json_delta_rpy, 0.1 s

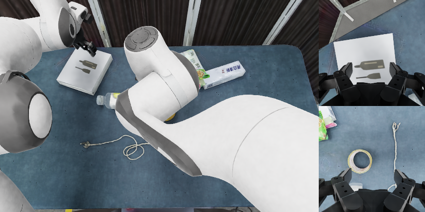R 414 -22 211, 0 -16 -99, -100 4 -1, 78. L 683 303 123, 12 -5 -99, -46 -89 -1, 70. Camera 134 -10 883, 37 1 -93, 1 -100 0

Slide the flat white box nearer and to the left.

{"right": {"position": {"x": 1.5, "y": 3.5, "z": -1.4}, "rotation": {"roll": -0.5, "pitch": -0.1, "yaw": 0.0}}, "left": {"position": {"x": 6.2, "y": 1.0, "z": -2.9}, "rotation": {"roll": -0.2, "pitch": 0.0, "yaw": 1.2}}}
